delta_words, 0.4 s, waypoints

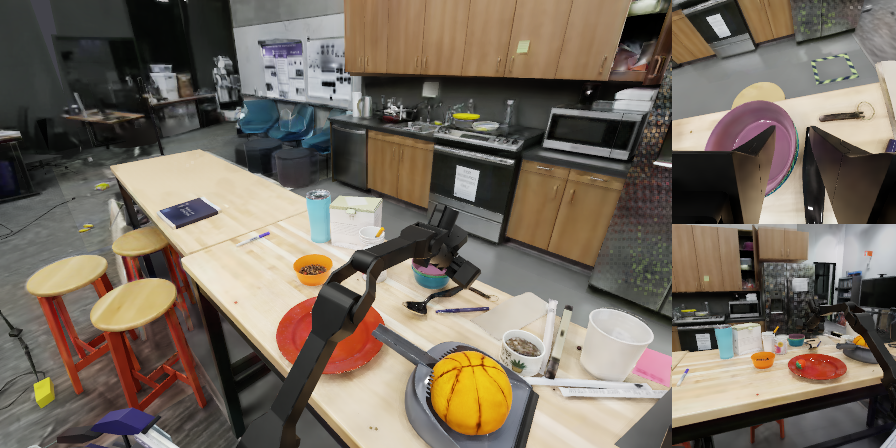R 290 520 795, 50 63 59, 60 24 -76, 31. Camera 613, -2 44 90, 100 4 0

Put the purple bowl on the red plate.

R right 2 down 22 away 2 tipaway 0 close 31
